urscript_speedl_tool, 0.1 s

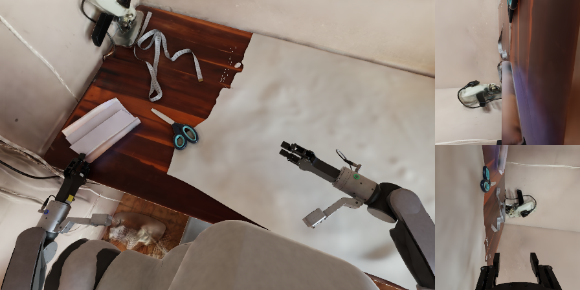R 183 606 215, -80 15 57, -15 -99 5, 44. L -411 713 221, 21 12 97, -3 99 -12, 26. Camera 756, 0 94 35, 100 0 0

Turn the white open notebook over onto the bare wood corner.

speedl(in_tool([0.000, 0.000, 0.000, 0.00, 0.00, 0.00]), a=5) # right
rq_move(97) # right
speedl(in_tool([0.000, 0.000, 0.000, 0.00, 0.00, 0.00]), a=5) # left
rq_move(255) # left
